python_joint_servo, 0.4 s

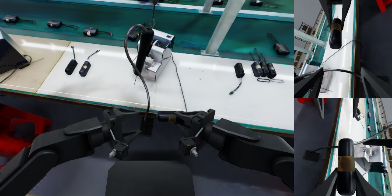R joints 3 41 35 -135 19 33 28, 367 -71 156, 58 66 -47, 65 -2 76, 27. L joints -6 -38 -29 128 -26 -36 0, 358 55 144, 40 -85 -34, -65 0 -76, 67. Torso joints 40. Base. Camera 221 25 533, 50 0 -87, 0 -100 0
right.servo_j([0.047, 0.714, 0.613, -2.363, 0.333, 0.581, 0.497])
right.gripper.move(0.027)
left.servo_j([-0.111, -0.669, -0.501, 2.241, -0.459, -0.637, 0.002])
left.gripper.move(0.067)
torso.move(0.040)
base.move(0.000, 0.000, 0.000)

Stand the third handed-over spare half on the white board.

right.servo_j([0.024, 0.688, 0.649, -2.381, 0.360, 0.615, 0.512])
right.gripper.move(0.014)
left.servo_j([-0.095, -0.631, -0.527, 2.242, -0.472, -0.649, -0.018])
